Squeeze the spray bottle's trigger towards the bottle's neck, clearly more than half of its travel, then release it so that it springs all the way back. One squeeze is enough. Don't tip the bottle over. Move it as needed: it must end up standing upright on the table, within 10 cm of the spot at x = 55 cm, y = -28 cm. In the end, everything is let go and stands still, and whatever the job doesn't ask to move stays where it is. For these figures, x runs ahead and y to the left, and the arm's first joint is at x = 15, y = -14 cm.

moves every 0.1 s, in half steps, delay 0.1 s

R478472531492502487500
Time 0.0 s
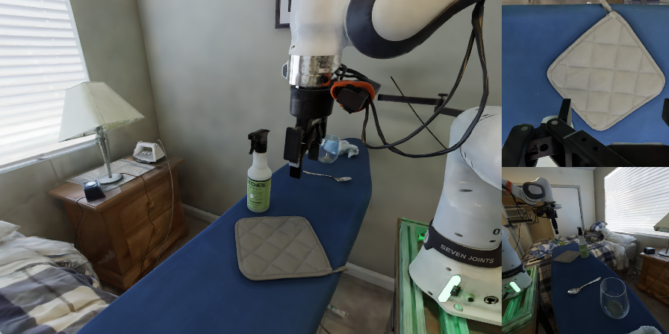C525 R527554373499600504445503417087e640461343

R458444561483502476500
R436420592476504464500
R417408615473504459500
R413422615473504459500
R414440606474502460500
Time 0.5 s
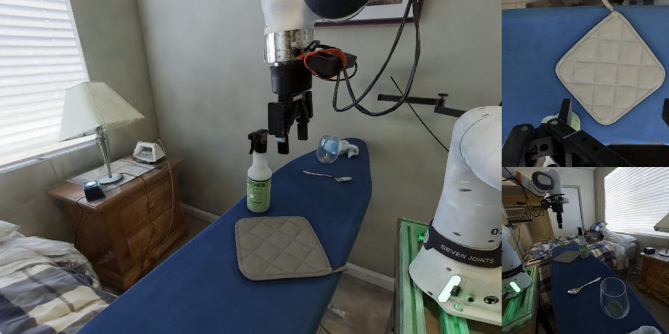C525 R521544382510599494443501418087e627456349

R422450594478500462500
R442462569485498470500
R445462569485498472500
R447462573483498471500
R444458583481500467500
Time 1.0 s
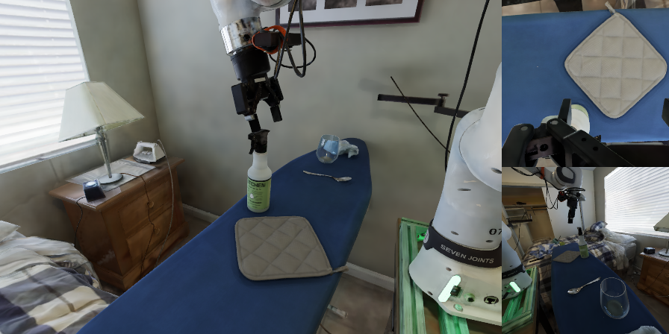C525 R510538395526595482441501419087e602454363

R455466571486500475500
R453484577483500471500
R456498577480500469500
R458500573480500469500
R466514566482500473500
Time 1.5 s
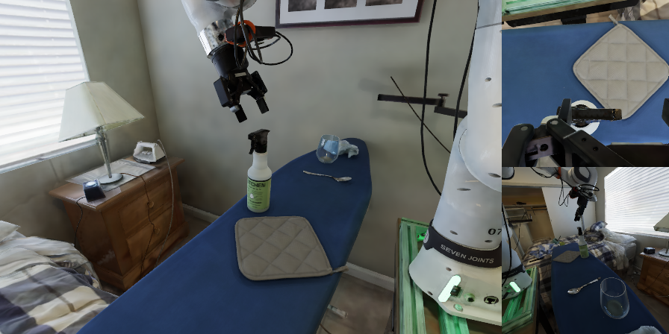C525 R503535406542586471440502420087e580461377

R475520556486498475500
R483520545489498480500
R490514535491498484500
R494506530492498487500
R498502528494498488500
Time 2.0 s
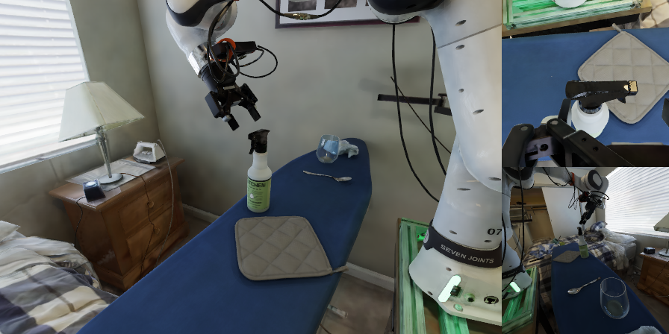C525 R499541413552577464439503421087e566471386

R499500526494498491500
R500500524496498492500
R502502526496498492500
R502500521496498492500
R503496519497498493500
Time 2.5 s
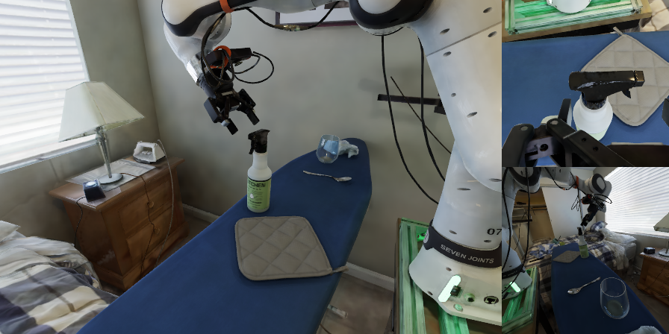C525 R499544415555574461439503421087e562476390

R503492517
R504488515
R504484515
R505484513
R504488512
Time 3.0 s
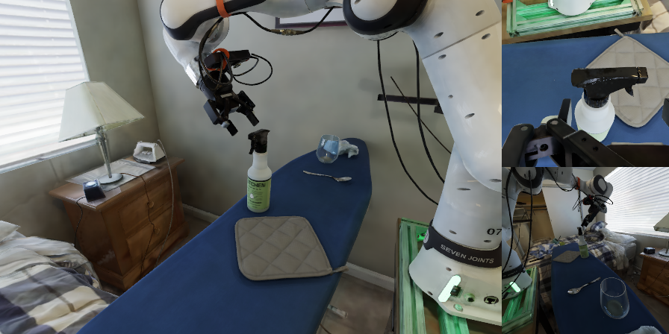C525 R499544416557572460439504421087e560478391

R501494508
R501498506
hold
hold
hold
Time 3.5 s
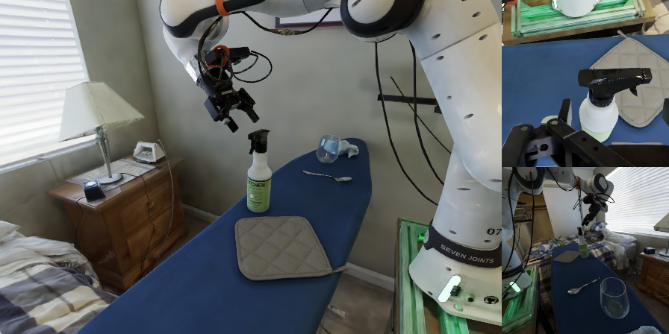C525 R499543417557572461440504420087e559479391

hold
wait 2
R496512495491500489500
R492526494482500477500
R501544484478500472500
R510562475478500475500
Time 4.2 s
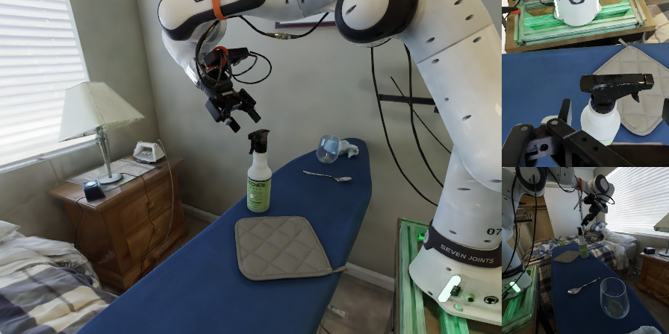C525 R501543417562566458441505420087e557482393

R518562467484500484500
R526548460489502492500
R531530456494502498500
R531524456
R526518460498504506494
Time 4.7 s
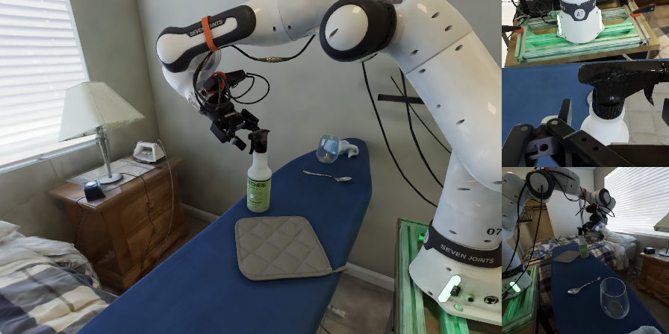C525 R505554414570555454442505419087e553488395

R522514462500504507494
R516508467500504507487
R509506472500504507492
R506508475500504507493
R502512480500504507500
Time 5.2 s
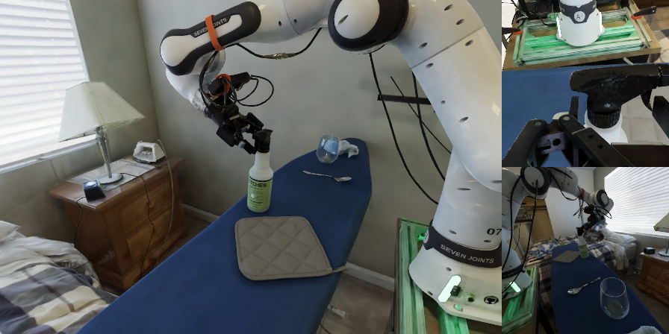C525 R508555412570555454442505418073e555484394

R502512480500504507500
R501512481501504506500
R503510482
R506506485
R506504487
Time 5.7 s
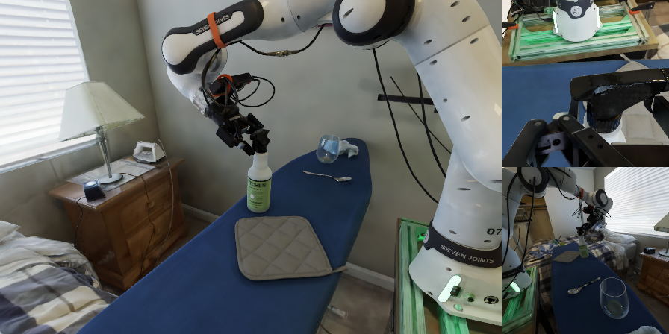C525 R507556411568557454442504419073e557482393

R504502491
R501500498500502497492
R499498504500502500492
R499496512500502500484
R499494516500502500491
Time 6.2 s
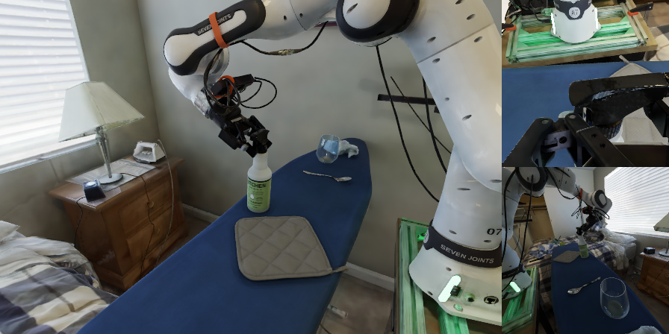C525 R508556409568557453441503419064e558481392

R500494517500502500483
R500494517500500500492
R500494514501500498460
R499494512500500497460
R498494510500500497460
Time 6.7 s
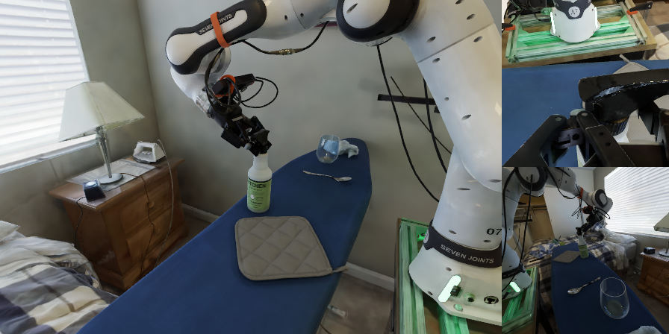C525 R509556410567557453440503420048e558481393

R498494510500500497460
R498494510
R498494510
R498494510
R497494508
R498494506
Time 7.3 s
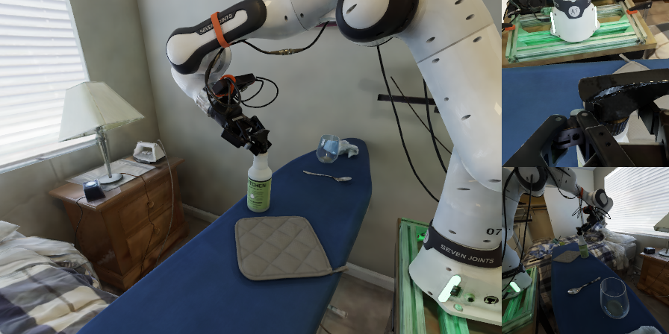C525 R509556411567557452440503420048e558481393

R500482503
R502472501
R503456500
R502444497
R502456497
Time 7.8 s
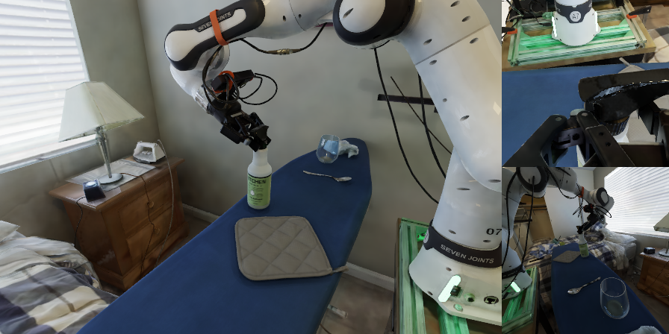C525 R508552412567556452440503420048e557482394

R502470497
R503484495
R505490493
R506492492
R506492492
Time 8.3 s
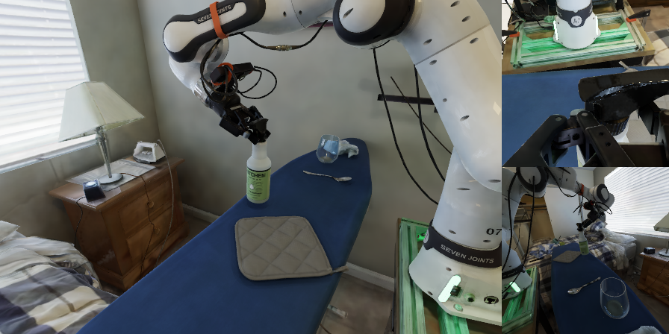C525 R508549412567556452440503420048e558482394

R505492493
R505494493
R505496493
R506498495
R505500496
R507502497
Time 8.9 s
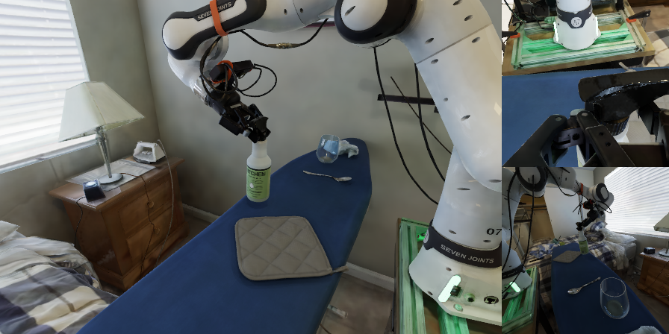C525 R508547412567556452440504420048e558481393

R503504500
R502504501
R499504502
R498504503
R498502503
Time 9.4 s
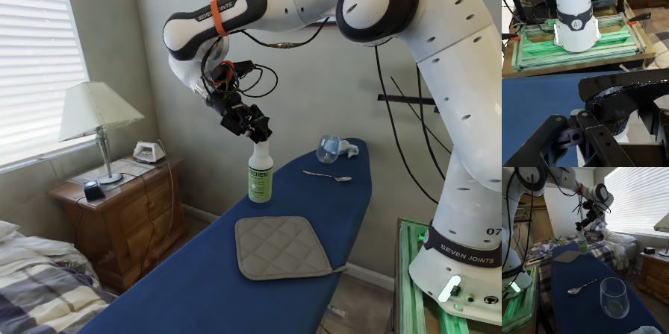C525 R509547411568556452440504420048e559480393

R498502503
R522498520
R546494535
R559494541
R573494549
R581494552
R585496552
R587500554
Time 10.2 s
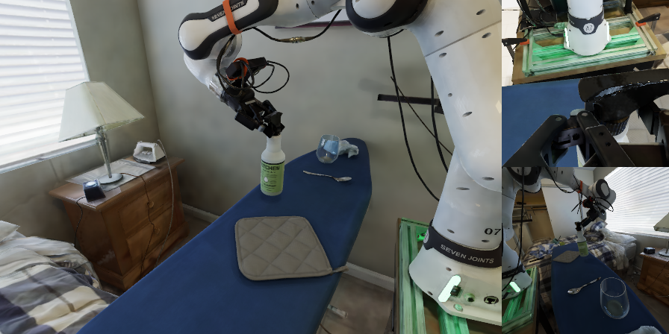C525 R519546419568556452439505421048e564476393

R589504555498496503490
R587506554498496503490
R587512554498496503490
R585520552496494502490
R572520543496494502490
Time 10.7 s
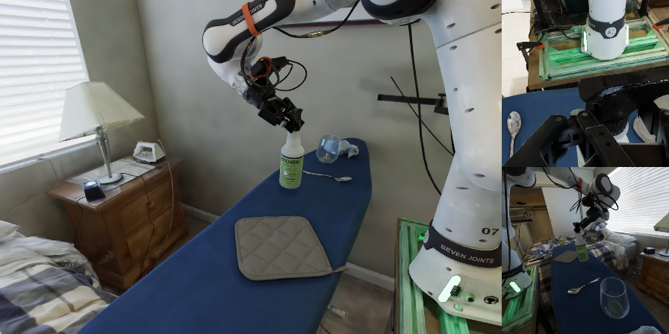C525 R535546429567556451439505421048e571471394

R552532534498494503490
R536542525498494503490
R520542517499494502490
R511538512
R505530511
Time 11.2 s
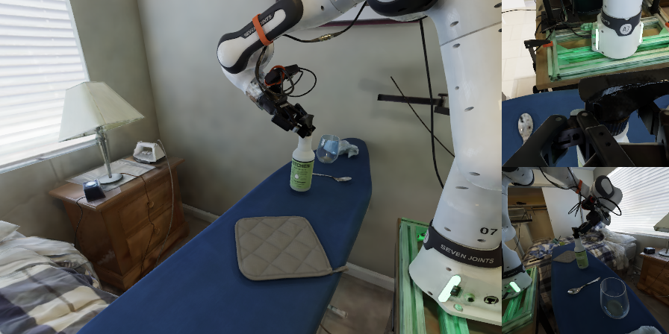C525 R543552433568555451439505421048e574470394

R502524511
R501518513
R500514514
R500510514
R500508514
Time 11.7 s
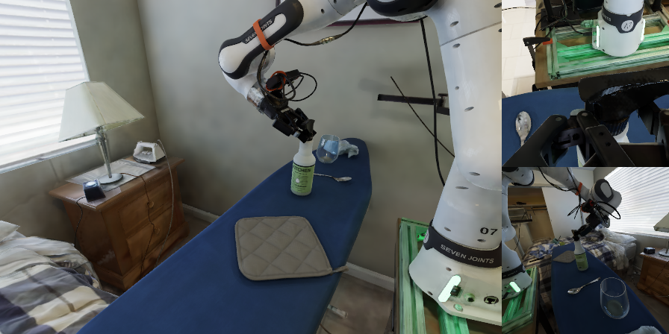C525 R544555433568555451439505421048e574470394

R498508513
R497508515
R498506513
R498504510
R494502505499500502514
R492502501
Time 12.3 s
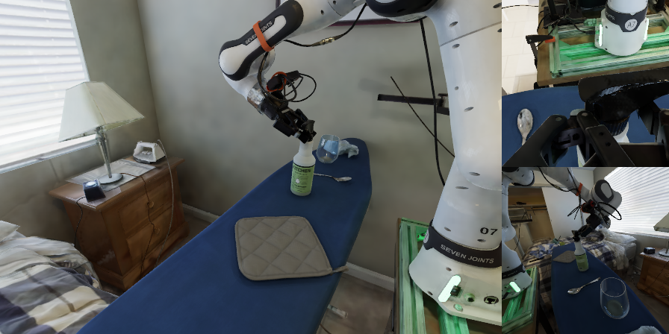C525 R544556434568556452441504420048e574470394

R490502498500500500508
R486502495
R486502492500500500504
R485502490500502500507
R487502491500502500517
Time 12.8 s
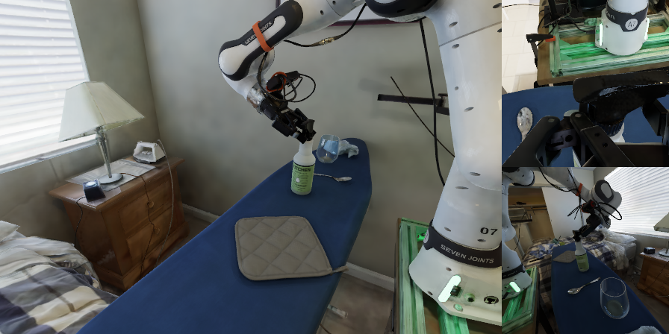C525 R544556434568556453441504419061e574470394

R489502492500502500509
R489502495500502500509
R490502493
R490502493
R490502493
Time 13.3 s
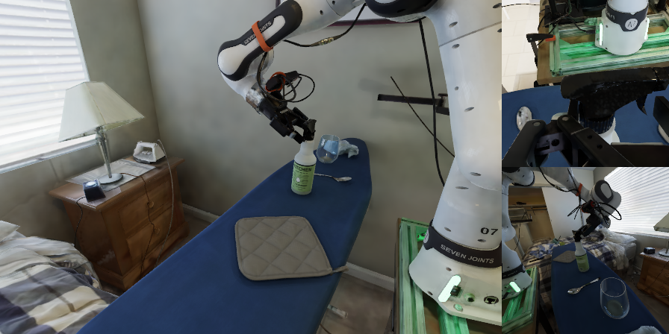C525 R543556433569556453442504419074e573470394

R492502494
R493502495
R493502495
R496502495
R489494502500504500513
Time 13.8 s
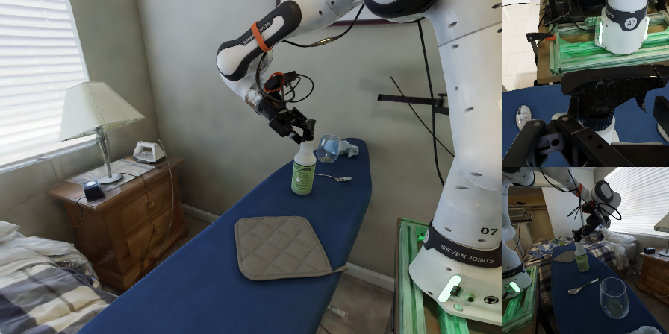C525 R542556433569556453442504419074e573471394

R483486507500502500513
R466470520498502499511
R454456531
R440434541
R432418548
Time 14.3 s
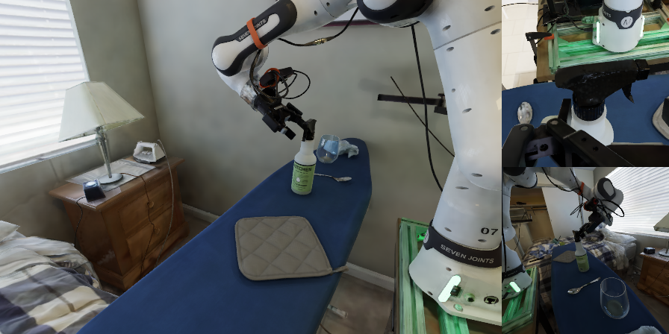C525 R538553436568556453441504420087e571473396

R446436538
R464462526
R481486516
R493496510
R499496504
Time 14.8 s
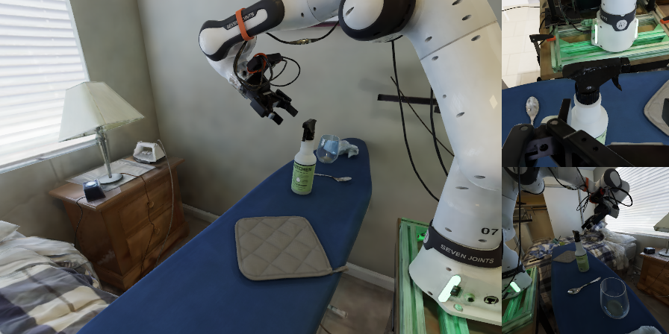C525 R530544440568556452440505420087e565479400

R502494504
R503494502
R503494502
R503496502
R503498502
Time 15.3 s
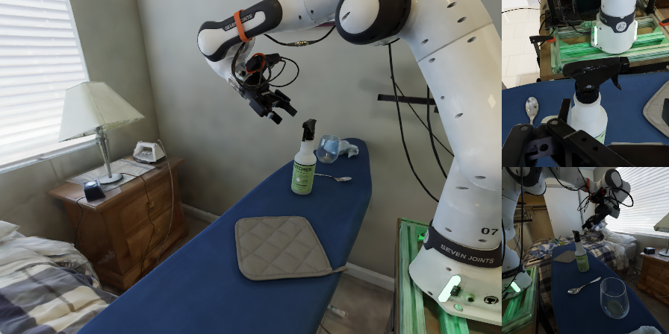C525 R530544441568555452440504420087e564481401

R503500502
R503502502
R503502502
R503502502
hold
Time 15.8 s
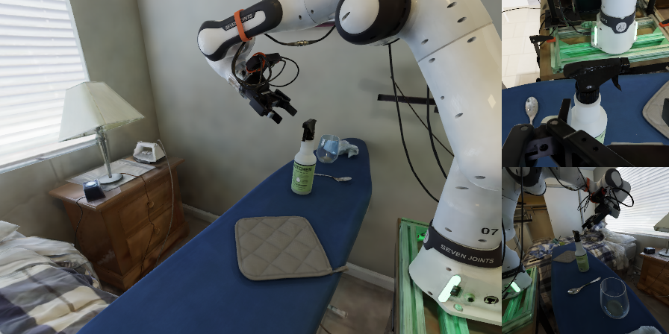C525 R530543441568555452440504420087e564481401

hold
hold
hold
hold
hold
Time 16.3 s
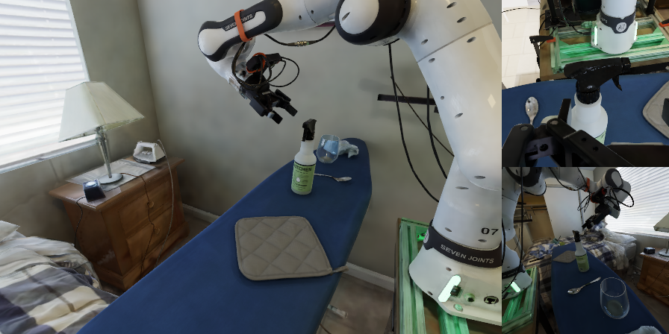C525 R530544441568555452440503420087e564481401

hold
hold
hold
hold
hold
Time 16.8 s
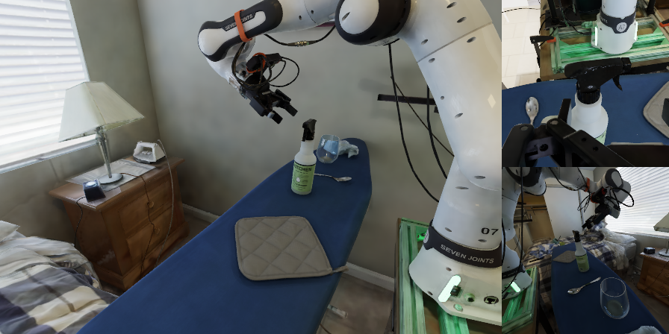C525 R530544441568555452440504420087e564481401

done
